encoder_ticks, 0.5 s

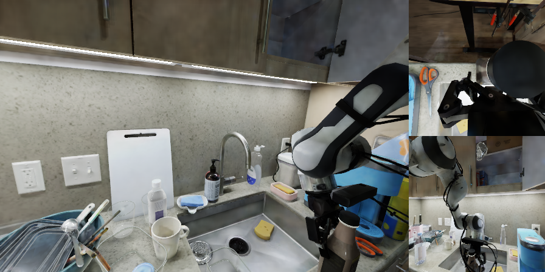R joints 0 27 -7 -122 0 125 -6, 448 -68 94, -42 -1 -91, -1 100 -1, 88. Camera 266 429 488, 89 -41 -21, -41 -91 4
2050,2350,1969,656,2053,3470,1974,88

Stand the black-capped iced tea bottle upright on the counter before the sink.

2051,2322,1968,666,2051,3437,1976,88
